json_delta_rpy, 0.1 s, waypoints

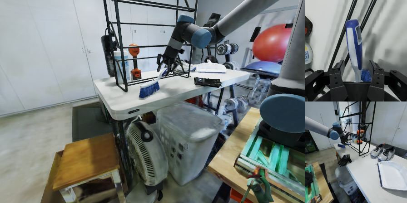R 582 100 95, 40 13 -91, -86 -28 -42, 48. Camera 52 653 260, 68 -59 -43, -67 -75 -2

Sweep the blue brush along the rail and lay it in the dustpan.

{"arm": {"position": {"x": 5.2, "y": 2.5, "z": -14.1}, "rotation": {"roll": -0.1, "pitch": -0.1, "yaw": -0.2}, "grip": 0.00}}
